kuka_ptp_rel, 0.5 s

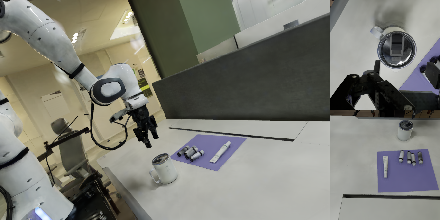R joints -7 7 3 -151 2 157 50, 424 -29 187, -1 0 -100, 84 55 0, 71. Camera 169 -671 429, 49 85 -19, 76 -53 -39

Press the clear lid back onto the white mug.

PTP_REL {A1 0.13, A2 -0.03, A3 -0.11, A4 -0.12, A5 0.03, A6 0.18, A7 -0.12}
GRIP(70.4)
